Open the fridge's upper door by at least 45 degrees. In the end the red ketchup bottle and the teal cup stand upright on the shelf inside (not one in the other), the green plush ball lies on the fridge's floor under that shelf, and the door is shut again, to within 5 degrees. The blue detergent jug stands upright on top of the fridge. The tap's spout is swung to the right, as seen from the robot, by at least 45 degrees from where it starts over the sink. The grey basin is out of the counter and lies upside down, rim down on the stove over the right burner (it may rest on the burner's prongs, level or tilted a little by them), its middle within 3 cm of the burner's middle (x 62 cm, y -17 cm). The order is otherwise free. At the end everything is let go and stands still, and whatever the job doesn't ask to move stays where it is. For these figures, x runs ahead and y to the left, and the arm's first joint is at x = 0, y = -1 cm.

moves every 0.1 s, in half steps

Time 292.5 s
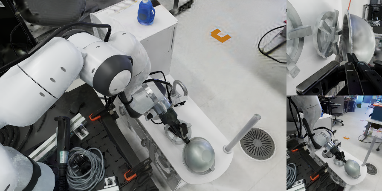C558 R553754341560546434532411467003e472618345

R516562512515500508500e508542490
R513566509515500510498
R513568509515498510498
R512572507516496512498
R512572505516496512497
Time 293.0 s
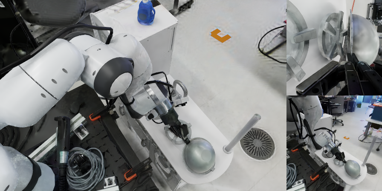C558 R553757342558549435533413464003e473620344

R512572505514496513497
R514572505513496511497
R512570505513496511497
R510566506513496511497
R510562506511496509496
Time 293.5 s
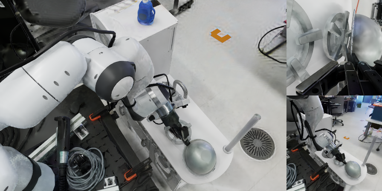C558 R554760341557552437535415461004e474621343

R510556506511496509496
R508554508510496508496
R508554508510496508496
R508552508510496508496
R508546508508496506496
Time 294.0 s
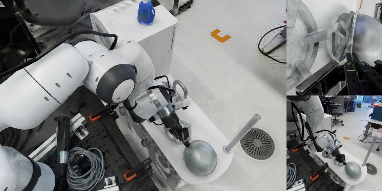C558 R554763341556555438537416460005e474623342

R508534508507498504495
R505518511
R501504512
R501494510
R500488508
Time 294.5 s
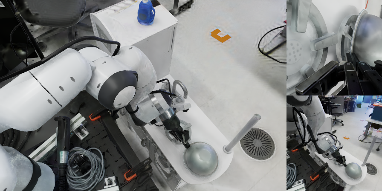C558 R555769341555558441539419457005e475627341

R499488504
R497488503
R496490499
R496490499
R496490499
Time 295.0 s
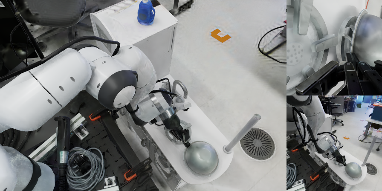C558 R555768342556558441539419457005e475627341

R497490497
R497490497
R498490494
R498490492
R498490492
R498492492
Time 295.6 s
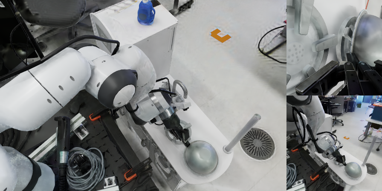C558 R555768343556558441540419457005e475627341

R498492494
R499494496
R501496498
hold
hold
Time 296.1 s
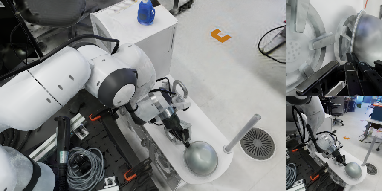C558 R555767342556558440539418458005e475626341

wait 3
R502508501503500503496
R502514501506500507496
R502514501506500507496
R504520501508500508496
R504524501511500509496
R504526501511500509496
R505530503511500509496
R504528505511498509496
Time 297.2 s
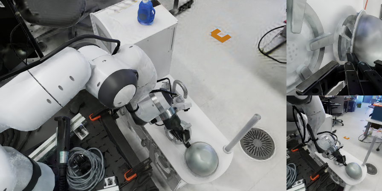C558 R556767341555558440539419457005e475626341

R502528506511498509496
R502528508509498510496
R502526508509498510496
R502526508509498510496
R502526508509498510496
R502524506508498508496
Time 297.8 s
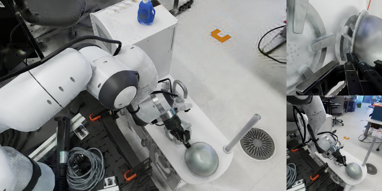C558 R556768341554561442541421455005e476626340

R502518506505498505496
R502514506
R501508504
R501506504
R501506504
